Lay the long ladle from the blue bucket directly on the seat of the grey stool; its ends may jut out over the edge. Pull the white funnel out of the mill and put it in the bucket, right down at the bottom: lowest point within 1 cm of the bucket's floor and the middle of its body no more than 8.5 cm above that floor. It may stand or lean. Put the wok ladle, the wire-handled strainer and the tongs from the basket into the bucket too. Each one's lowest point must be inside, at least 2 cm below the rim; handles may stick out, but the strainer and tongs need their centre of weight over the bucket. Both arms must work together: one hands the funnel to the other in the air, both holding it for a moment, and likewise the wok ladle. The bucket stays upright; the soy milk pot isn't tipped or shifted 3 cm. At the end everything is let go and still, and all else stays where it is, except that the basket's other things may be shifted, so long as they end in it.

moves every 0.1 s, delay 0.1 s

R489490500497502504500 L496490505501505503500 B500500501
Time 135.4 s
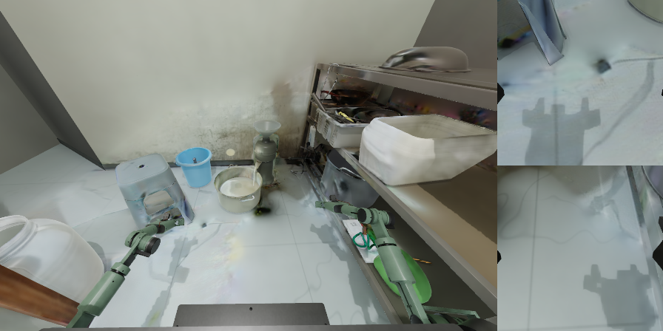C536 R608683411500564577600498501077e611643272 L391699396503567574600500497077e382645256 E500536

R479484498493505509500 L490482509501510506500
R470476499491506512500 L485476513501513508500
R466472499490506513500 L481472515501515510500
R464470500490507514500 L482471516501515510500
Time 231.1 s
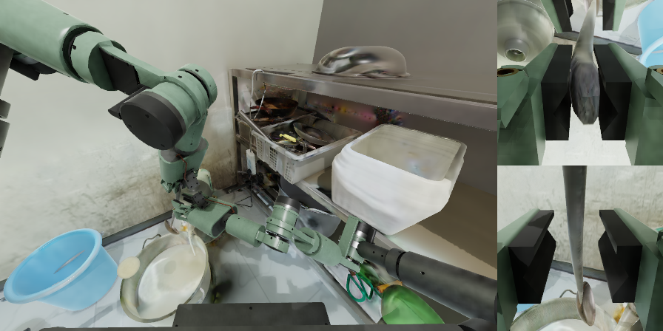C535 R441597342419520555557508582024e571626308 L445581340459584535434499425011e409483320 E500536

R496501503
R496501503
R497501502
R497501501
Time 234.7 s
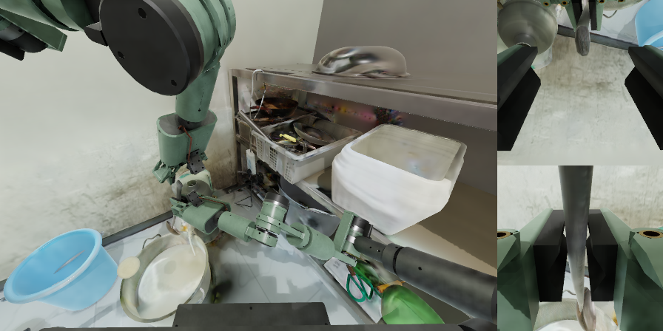C535 R436599345419522555557508582010e569623311 L454563333459584535434499424050e414476311 E500536

L502497499
hold
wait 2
L509504502500499497500e501503503
L533513508499496488500e503511513
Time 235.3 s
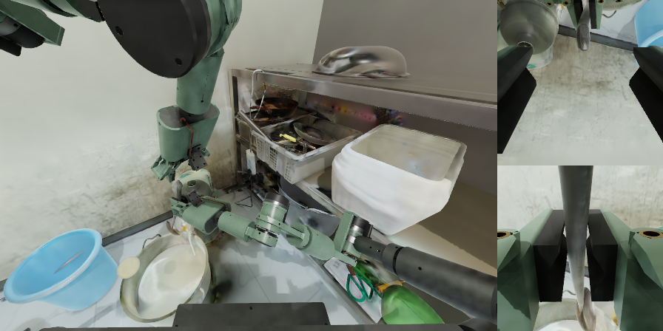C535 R436599345419522555557508582010e569623311 L456563332460585534435499424051e415477312 E500536

L564522515496492476500e503523526
L589525523494487467500e504535537
L604522533491481461500e505547543
L610516546488476457500e503556544
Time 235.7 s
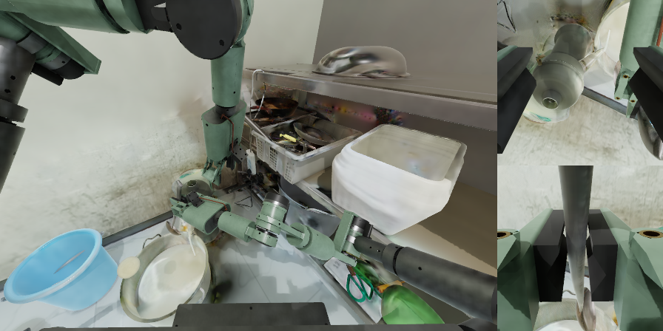C535 R436599345419522555557508582010e569623311 L492572342499597523456520412051e417491324 E500536

L605509561486470457500e502563542
L589504577485467459500e501567537
L566505590485466463500e498567531
L541511593485467469500e497564524
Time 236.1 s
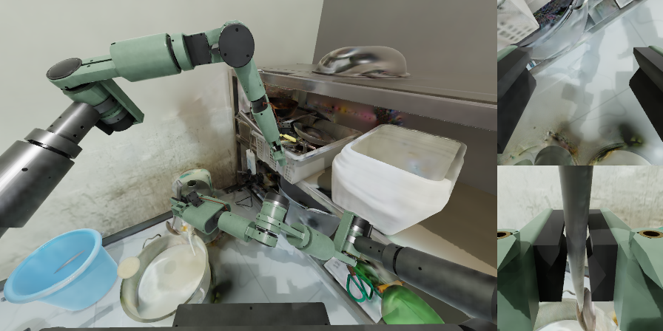C535 R436599345419522555557508582010e569623311 L531573374550585515515509401051e417516339 E500536

L520516586487471475500e496556517
L505518566491479483500e495542511
L499514539495488490500e497525506
L499507515498495496500e499510502
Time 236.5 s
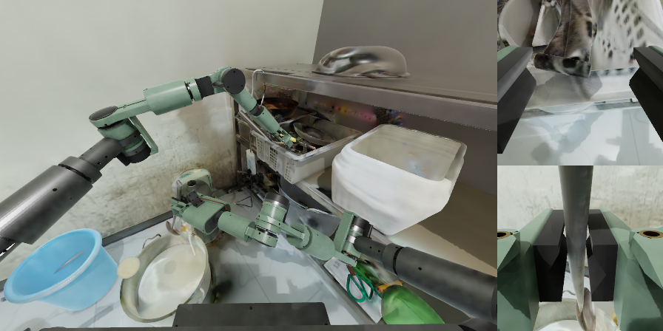C535 R436599345419522555557508582010e569623311 L536579403566572523545487412051e416534345 E500536

L500502503
hold
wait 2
L503504502498498499500
L507508504496497498500
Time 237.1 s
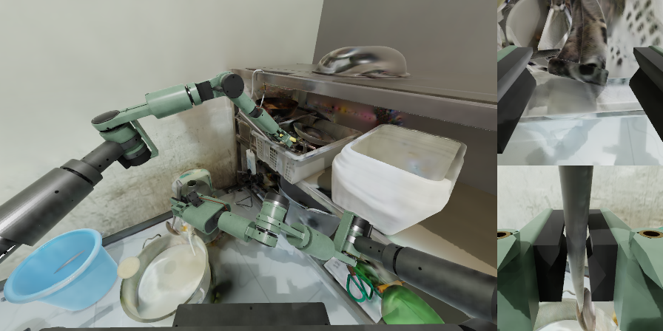C535 R436599345419522555557508582010e569623311 L537580403566571524547485413051e416536346 E500536

L509510504495497498500
L506507502497498499500
L505506502
L507507503
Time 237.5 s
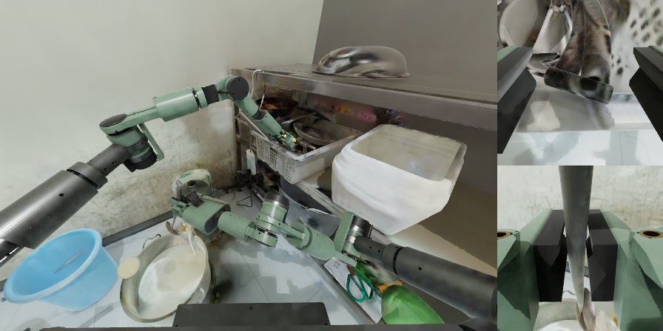C535 R436599345419522555557508582010e569623311 L540583405567571523550481415051e420538345 E500536

L507508502499499499500
L507508501
L506507502
L506506502
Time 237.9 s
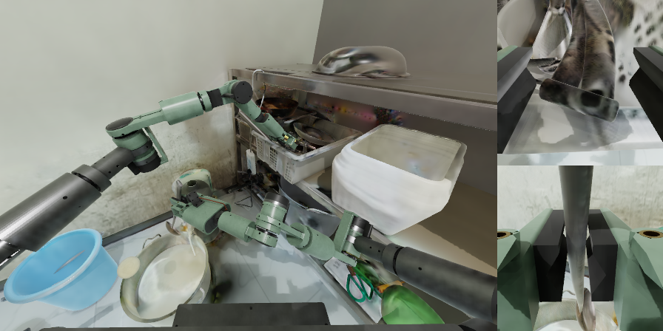C535 R436599345419522555557508582010e569623311 L543586406567570523550479416051e423540344 E500536

L505505501
L503504500
L503503501
L504504501
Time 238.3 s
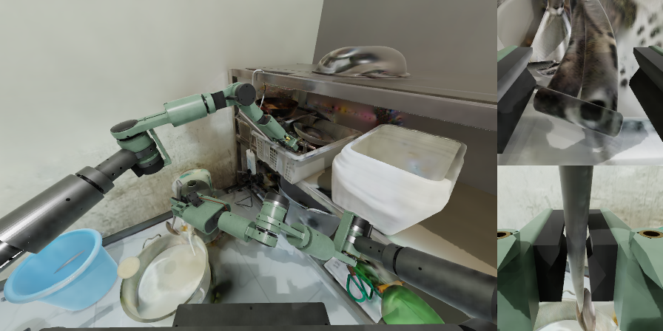C535 R436599345419522555557508582010e569623311 L545587407567570523550479416051e425541344 E500536

L504504501
L503503501
L503503500
L502503501
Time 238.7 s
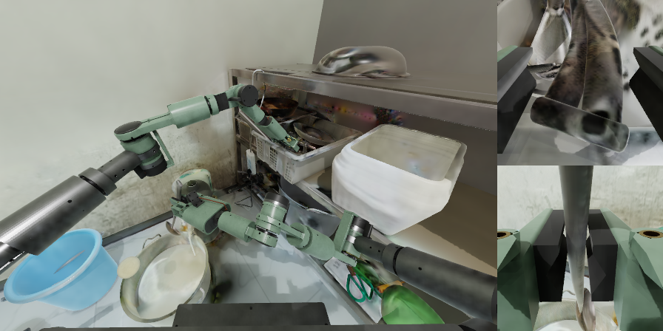C535 R436599345419522555557508582010e569623311 L546589407567570523550479416051e428542343 E500536

L502503501
L503503501
L503503501
L503504500
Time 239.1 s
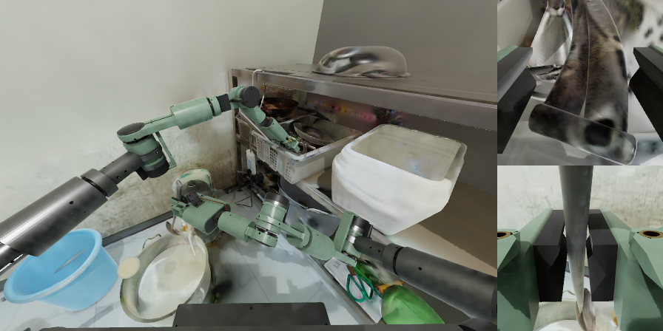C535 R436599345419522555557508582010e569623311 L547590408567571523550480416051e429542342 E500536

L503503500
L503503501
L503503501
L503502500
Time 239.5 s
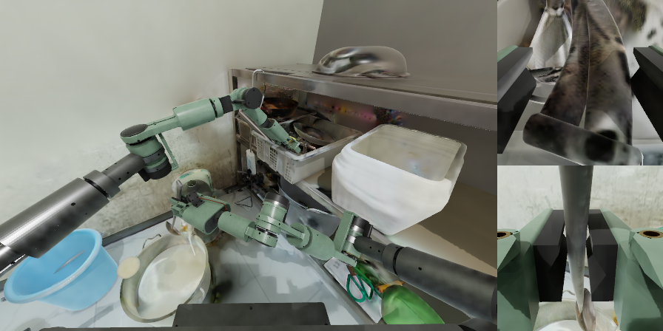C535 R436599345419522555557508582010e569623311 L548591408567571523550480416051e431543342 E500536

L501502500500500500460
L500501500500500500460
L500501500499500500460
L500501500499500500460
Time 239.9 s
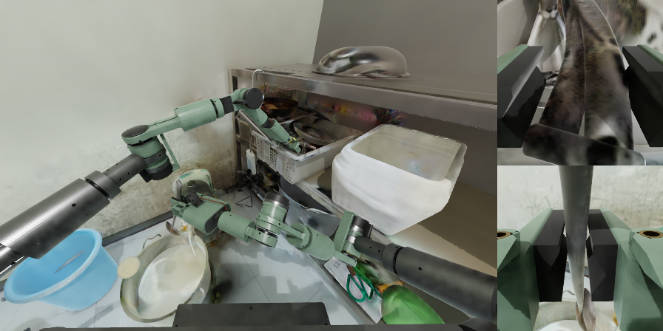C535 R436599345419522555557508582010e569623311 L549591408568570523550479416041e432543341 E500536

L500500499500500500460e497497501
L500500500500500500460e497497501
hold
hold
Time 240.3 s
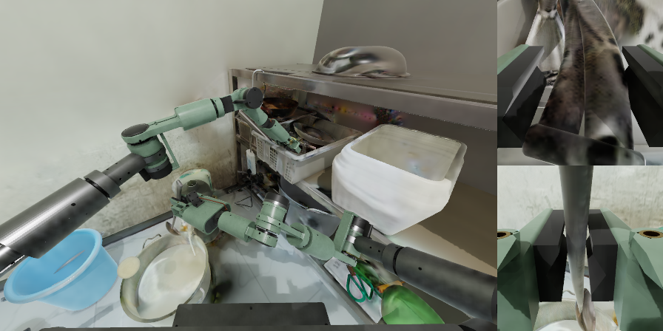C535 R436599345419522555557508582010e569623311 L549591408568570522550478416040e432542341 E500536

hold
hold
L493494497
L487487495
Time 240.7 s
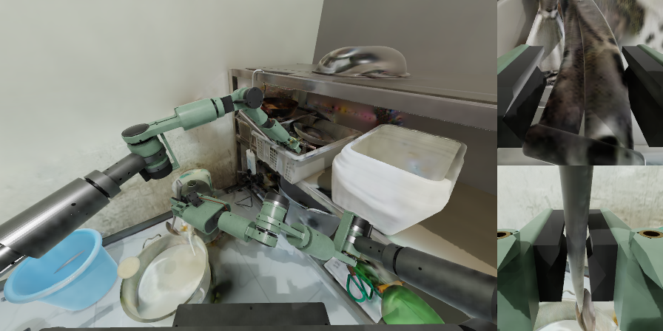C535 R436599345419522555557508582010e569623311 L549590407568570522549479416040e430542342 E500536

L485484494
L483483496
L480478494
L478475492
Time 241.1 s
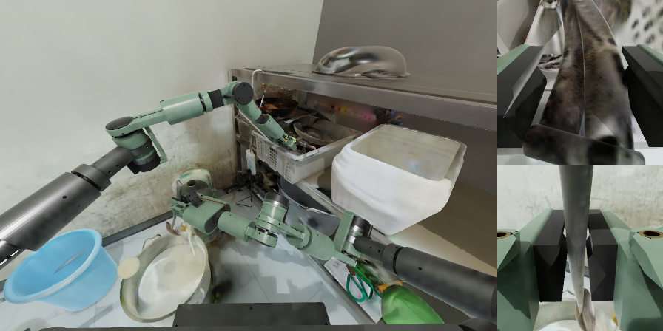C535 R436599345419522555557508582010e569623311 L540584404567571522550479416040e419537345 E500536

L474470492
L471467490501499499490
L468465492502500499490
L465465495502502499490
